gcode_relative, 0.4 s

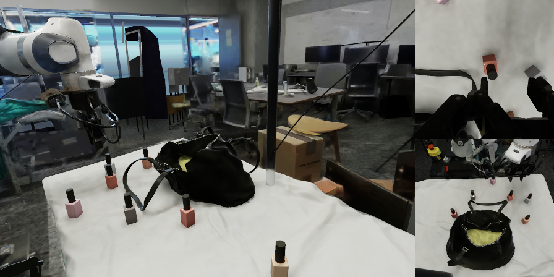R 414 317 158, 4 4 -100, -8 100 3, 50. Camera 322 -468 395, 51 80 -32, 83 -55 -5

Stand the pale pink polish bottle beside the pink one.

G91 G1 X13.4 Y37.7 Z-15.8 A-0.9 B1.1 C-1.9 S50.5
